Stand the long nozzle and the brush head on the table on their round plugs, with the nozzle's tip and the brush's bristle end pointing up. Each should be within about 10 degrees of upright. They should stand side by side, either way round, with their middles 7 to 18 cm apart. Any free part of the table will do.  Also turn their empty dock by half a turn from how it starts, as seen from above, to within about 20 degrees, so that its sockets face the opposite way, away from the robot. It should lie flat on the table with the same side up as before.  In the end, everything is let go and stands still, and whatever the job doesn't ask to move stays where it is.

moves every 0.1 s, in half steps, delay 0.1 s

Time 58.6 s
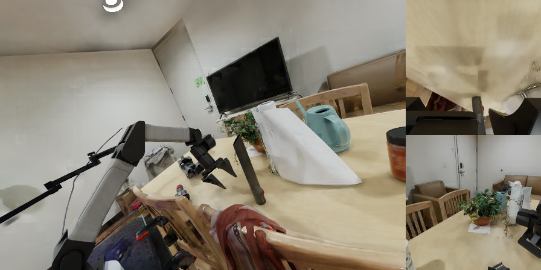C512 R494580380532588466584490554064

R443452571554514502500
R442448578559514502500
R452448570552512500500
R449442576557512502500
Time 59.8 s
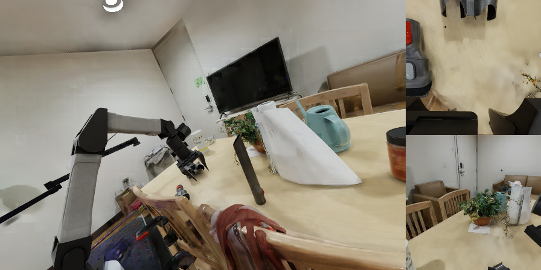C512 R468571398519597513591478534064

R424454579568506521500
R423462584570506525500
R421470579566504530500
R421478577564502534500
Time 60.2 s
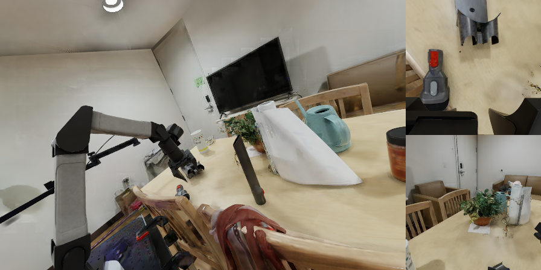C512 R457571403508593535595482526064

R418484574562500537500
R418486568557498538500
R425482564552496536500
R440474559546496530500
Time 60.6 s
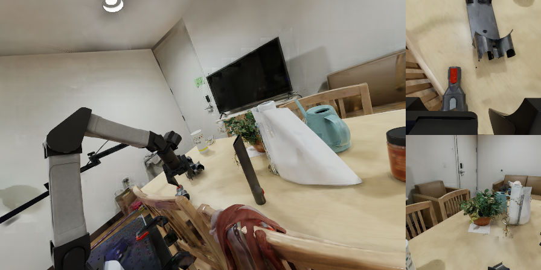C512 R444577407491585551598497522064

R453470555540496525500
R461472549534496519500
R466476542529496516500
R468484533523496514500
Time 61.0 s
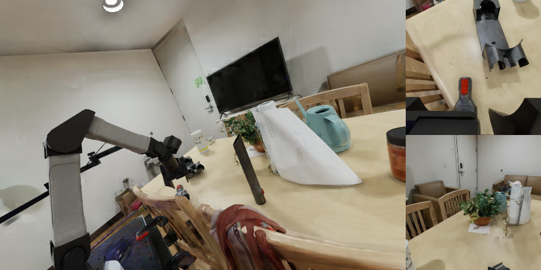C512 R438578411480577561597507523064

R471486527521496512500
R472490523517498511500
R474494522514498511500
R474494522514498511500
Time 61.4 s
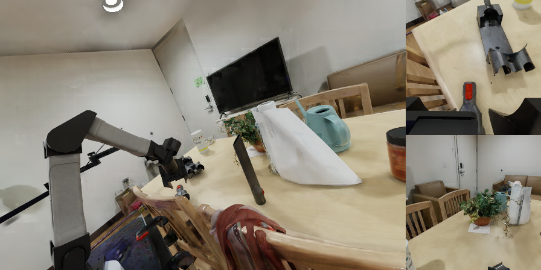C512 R435579412476572565597510524064

R475498520513496512500
R476498516512498511500
R482496513509498508500
R485492513509498505500
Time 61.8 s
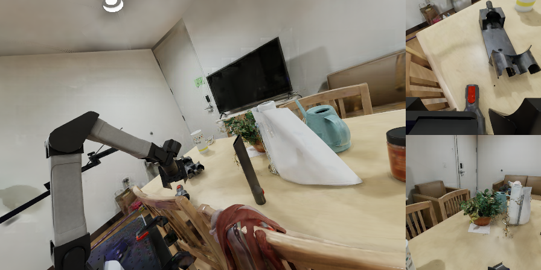C512 R433580413474569567596512525064

R489488514507498504500
R489490514507498504500
R488490513507498504500
R490492510506500503500
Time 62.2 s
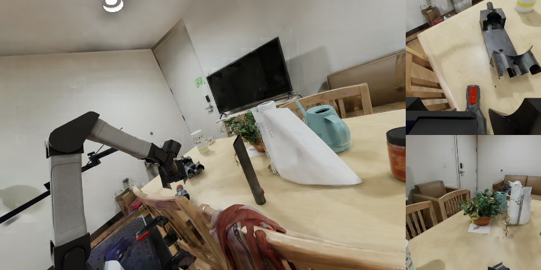C512 R433580414473568568596513525064

R493494507
R497496503
R500496500
R503496500
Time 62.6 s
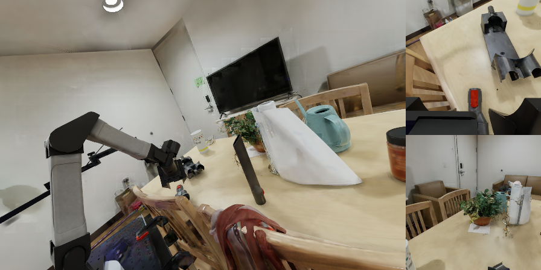C512 R431579415472567569596514526064

hold
R501496499
R501496499
R501496499
R503496500
R503496500
R503496500
R501496499
R503496500
hold
R503496500
R500496500
hold
R503496500
R499512507
R496528516
R495540520
R493550521
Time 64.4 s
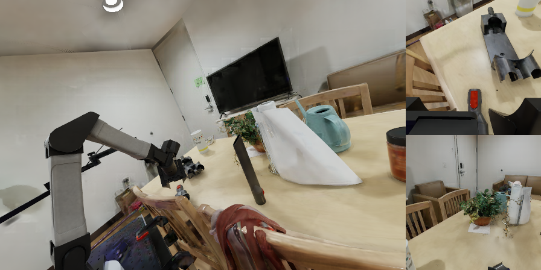C512 R431579416472566570596513526064

R495560517
R497552511
R500544508
R502540510
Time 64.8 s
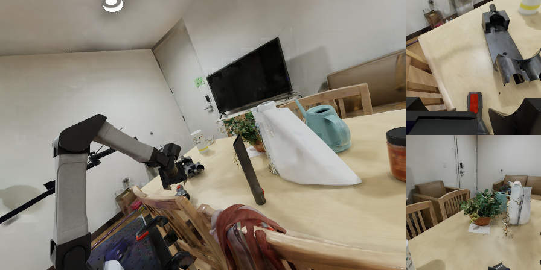C512 R430583418471566570595513527064

R500544508
R497550506
R497550506
R497546506
